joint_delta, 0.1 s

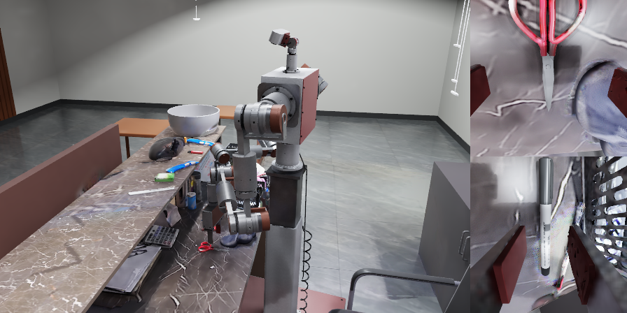R joints 128 -94 -141 -69 13 112 48, 329 -161 73, -1 -34 -94, -4 -94 34, 30. L joints -86 -88 150 -107 3 103 -62, 270 188 73, -1 1 -100, 5 -100 -1, 84. Camera -429 1654 1043, 36 -87 -34, -93 -38 0

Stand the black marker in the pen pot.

R498501498508500489500495 L499499502500501500500501
